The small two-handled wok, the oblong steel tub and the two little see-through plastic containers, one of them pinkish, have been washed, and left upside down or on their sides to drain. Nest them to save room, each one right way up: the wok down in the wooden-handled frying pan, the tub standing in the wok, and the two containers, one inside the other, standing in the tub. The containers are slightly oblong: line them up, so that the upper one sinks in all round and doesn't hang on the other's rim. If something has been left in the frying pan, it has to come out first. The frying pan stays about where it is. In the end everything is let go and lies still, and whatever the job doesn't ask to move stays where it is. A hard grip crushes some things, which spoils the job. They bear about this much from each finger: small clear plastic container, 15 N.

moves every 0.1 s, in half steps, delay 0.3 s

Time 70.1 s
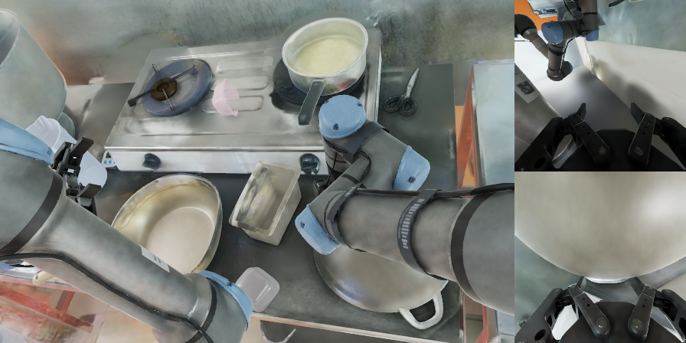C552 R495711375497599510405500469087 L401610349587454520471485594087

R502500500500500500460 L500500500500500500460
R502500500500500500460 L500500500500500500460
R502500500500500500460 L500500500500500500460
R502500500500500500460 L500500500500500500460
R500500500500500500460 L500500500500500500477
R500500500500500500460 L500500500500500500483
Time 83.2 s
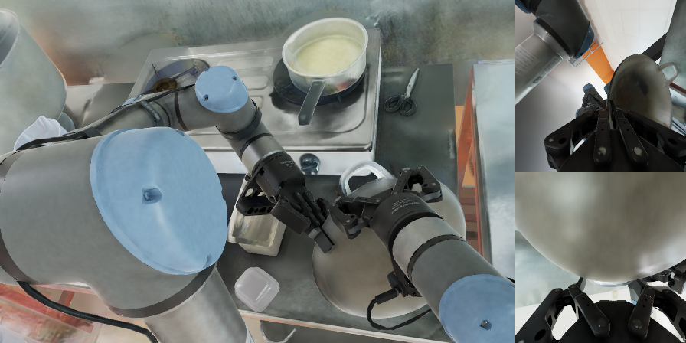C552 R502643343472544586405500469087 L487651317548512413551576539009

R509488475 L500498500500500500495
R501496492 L500498498500500500495
L500498498500500500495
hold
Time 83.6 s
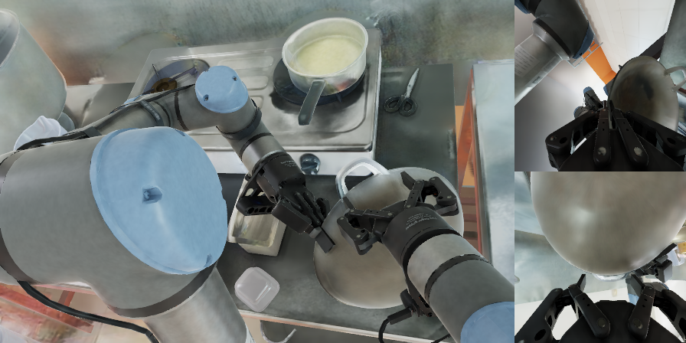C552 R505640335472544585405500469087 L487651317548512413551576539005

hold
hold
R499498496
R500492486
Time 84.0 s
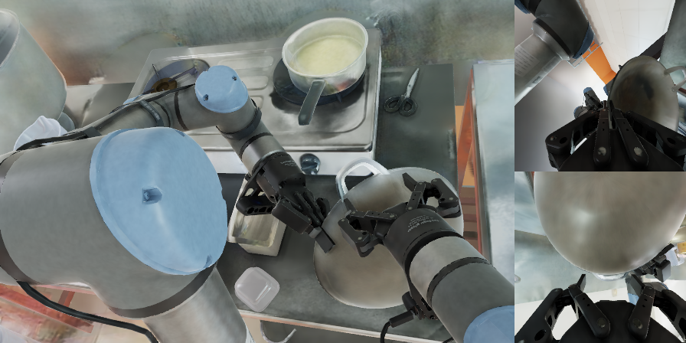C552 R505639335472544585405500469087 L487651317548512413551576539005

R504486471
R509482462
R515482462
R514484470
R511488480
